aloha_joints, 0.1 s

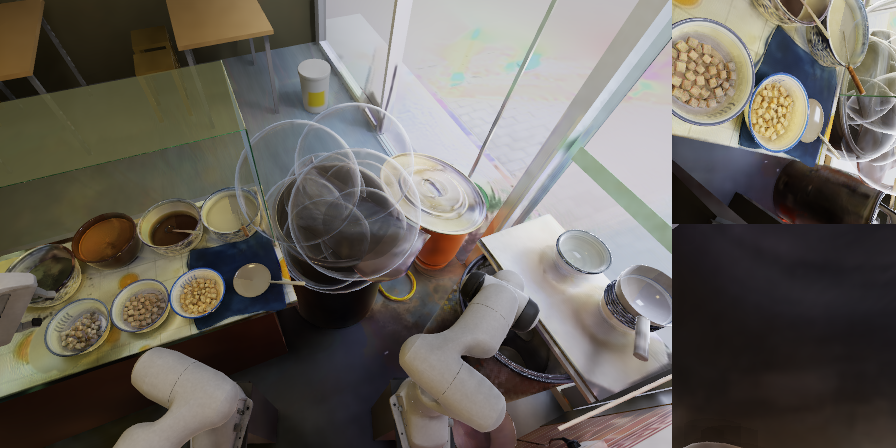R joints -42 91 -7 -78 49 145 17, 331 -653 -332, 5 39 -92, -87 -44 -24, 43. L joints 156 85 -116 -122 28 76 25, 160 654 412, 33 -58 -74, 47 -58 67, 76. Camera -154 -25 1219, 56 -2 -83, -2 -100 1
[2.731, 1.485, -2.019, -2.125, 0.481, 1.319, 0.442, 0.98, -0.727, 1.594, -0.117, -1.358, 0.848, 2.530, 0.305, 0.55]

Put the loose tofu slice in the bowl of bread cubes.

[2.731, 1.485, -2.019, -2.125, 0.481, 1.319, 0.442, 1.00, -0.758, 1.542, -0.108, -1.411, 0.797, 2.447, 0.147, 0.58]
